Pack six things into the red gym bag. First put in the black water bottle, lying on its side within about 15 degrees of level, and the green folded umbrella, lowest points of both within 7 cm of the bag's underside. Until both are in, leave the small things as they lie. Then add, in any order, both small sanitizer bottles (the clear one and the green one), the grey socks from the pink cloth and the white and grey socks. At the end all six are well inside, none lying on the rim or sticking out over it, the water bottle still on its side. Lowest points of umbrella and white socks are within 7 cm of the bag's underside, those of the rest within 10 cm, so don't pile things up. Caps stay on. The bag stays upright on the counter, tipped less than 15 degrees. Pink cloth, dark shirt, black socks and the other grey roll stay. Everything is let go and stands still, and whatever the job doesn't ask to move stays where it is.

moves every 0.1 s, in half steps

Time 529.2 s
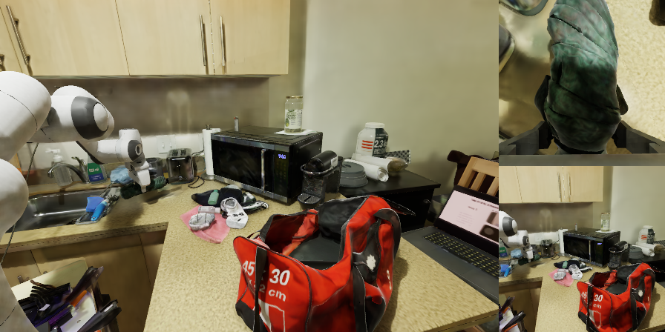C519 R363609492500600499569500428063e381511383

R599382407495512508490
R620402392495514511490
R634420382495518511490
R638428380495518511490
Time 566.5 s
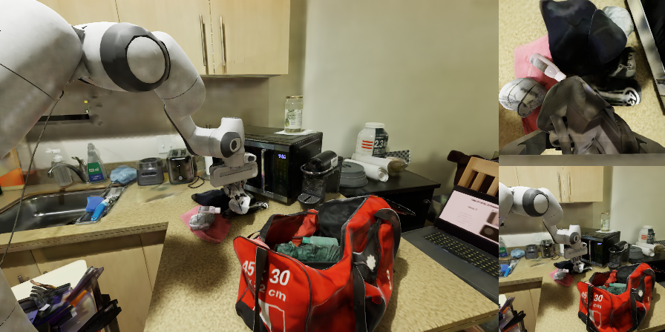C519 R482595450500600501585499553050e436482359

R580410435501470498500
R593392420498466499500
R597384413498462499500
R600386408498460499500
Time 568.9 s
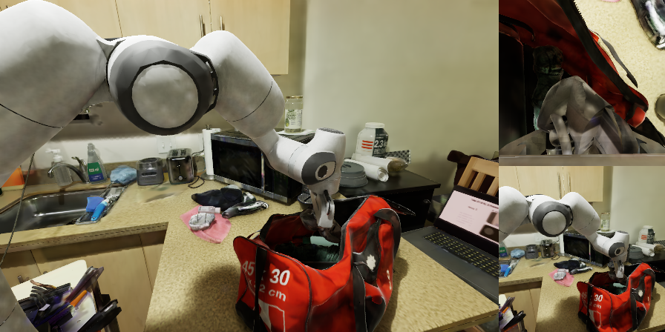C519 R549599399498600510512491599050e464494332

R483568501494476494500
R480562501494478494500
R481556500494480494500
R491542499495486497500
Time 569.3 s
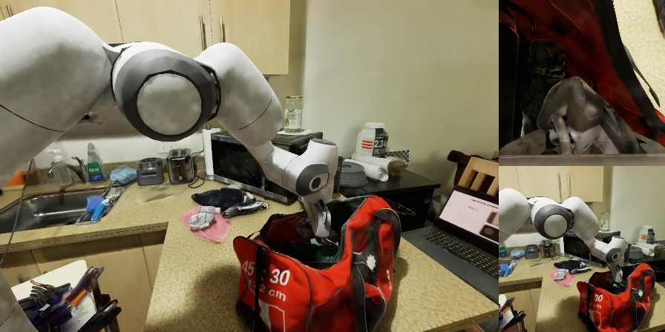C519 R545606399498600509502491600050e464496333

R498530499495490497500
R506522499495494497500
R508518498495496497500
R508518498495498497500
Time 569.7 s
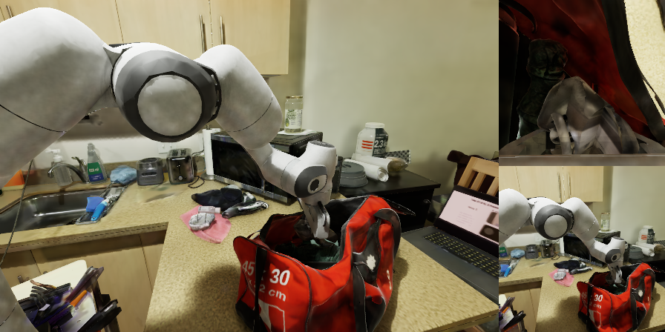C519 R545607399498600509499491600050e464496333

R508518498495498497500
R508518498497500498528
R507514500497502498528
R509508501499502497516
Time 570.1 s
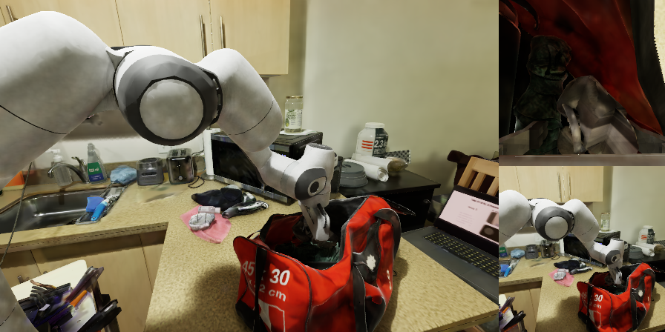C519 R544609398499600507497493600079e465497333

R509502504
R509498504
R505496503
R502496501
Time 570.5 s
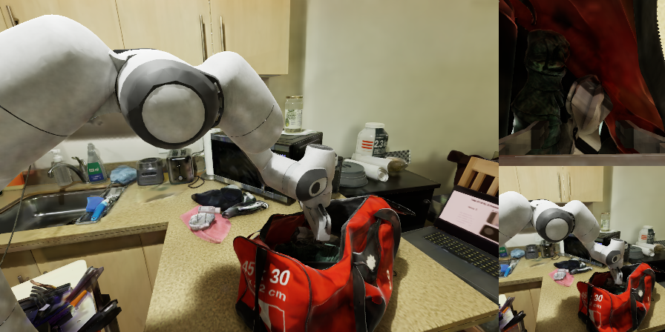C519 R546609399500600507498493600076e465498333

hold
hold
hold
hold
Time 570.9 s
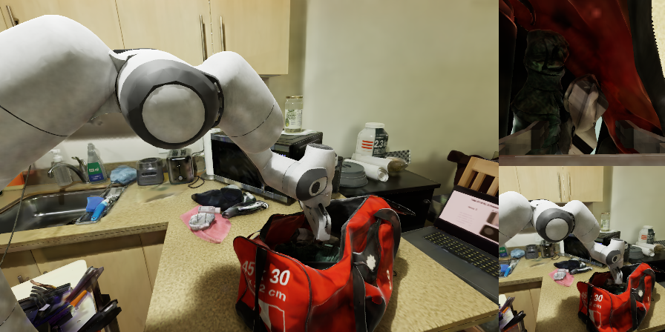C519 R546609399500600507498493600076e465498333

hold
hold
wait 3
R497470498
R498440496499502502500
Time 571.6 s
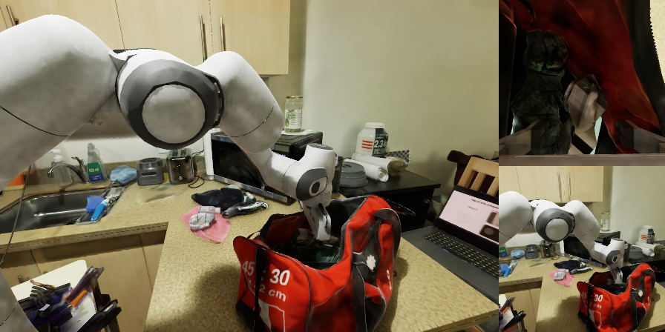C519 R546608399500600508498492600076e465497333

R493402503497510498500
R488368507494518494500
R474342511494518494500
R456330512493514496500
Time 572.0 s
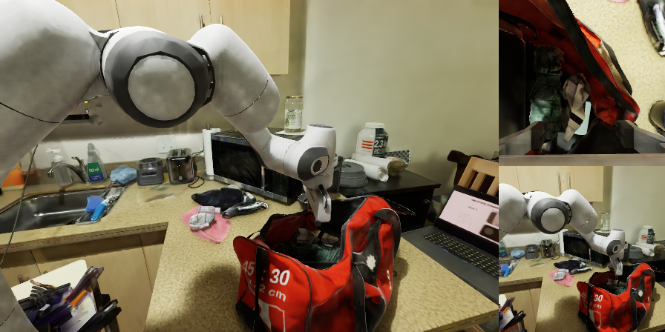C519 R548595401503600508505492600076e462491332

R408366531494508498500
R369408548494504501500
R336458565493502503500
R323492571495502504500
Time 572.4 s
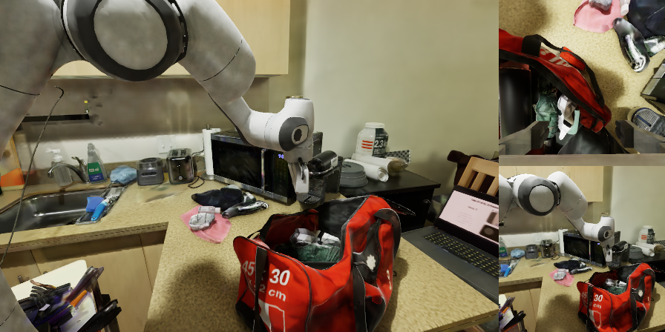C519 R532578412503600505507494600076e453477334

R326508570496502502495
R332514568497504501495
R340516563496504500495
R344516564497504498495
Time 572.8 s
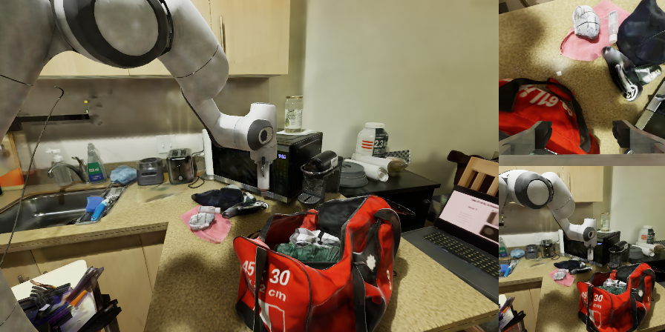C519 R506582426501600504509496600066e445473340

R349518564497502498495
R350522565497502498495
R352524566497502498495
R356526568499502497495
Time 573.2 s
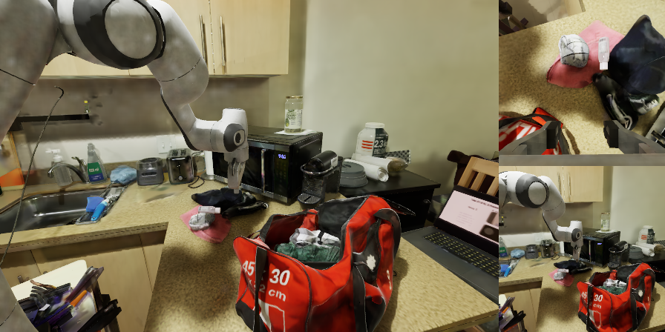C519 R485586437500600502509498600049e440473346

R359530571499502497500
R362538573498502499495
R371550571498502499495
R382560571
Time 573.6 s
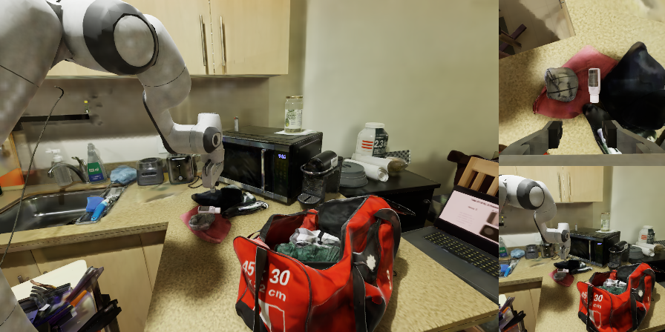C519 R459591449500600500509500600048e433475355

R400570569
R416578567
R441578555
R460574548
